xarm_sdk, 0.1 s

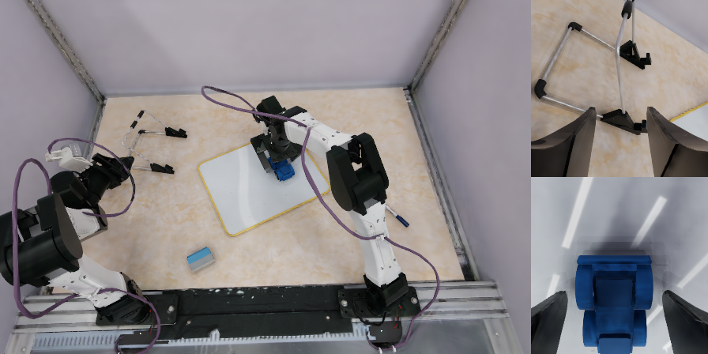R 424 -73 28, 29 13 -95, 42 -91 1, 86. L 387 381 114, 98 -15 -15, -3 -81 58, 44. Camera -115 -33 874, 50 0 -87, -3 -100 -2
right.set_servo_cartesian([424.0, -73.5, 28.0, 179.6, -18.4, 24.9])
right.set_gripper_position(774)
left.set_servo_cartesian([386.8, 380.5, 114.3, 104.7, -53.1, 69.6])
left.set_gripper_position(396)

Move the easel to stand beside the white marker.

right.set_servo_cartesian([423.4, -73.7, 30.7, 179.5, -18.7, 24.7])
right.set_gripper_position(773)
left.set_gripper_position(390)
